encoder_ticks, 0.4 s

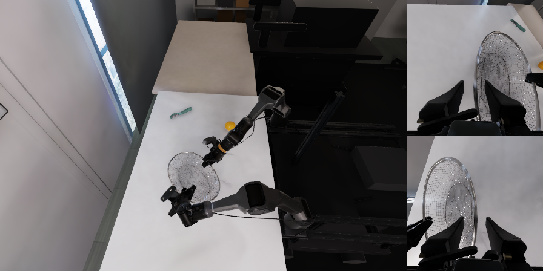R joints 51 124 -90 -27 35 115, 398 55 62, 51 15 -85, -61 -63 -48, 47. L joints 7 135 -102 -51 61 65, 511 233 58, 27 -63 -73, -60 -70 39, 45. Camera 371 617 1001, 5 -62 -78, -100 -9 0
2625,3461,1020,1737,2441,3354,47,2131,3586,887,1466,2747,2790,45

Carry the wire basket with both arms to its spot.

2624,3461,1019,1735,2445,3352,1,2131,3583,894,1464,2741,2791,0
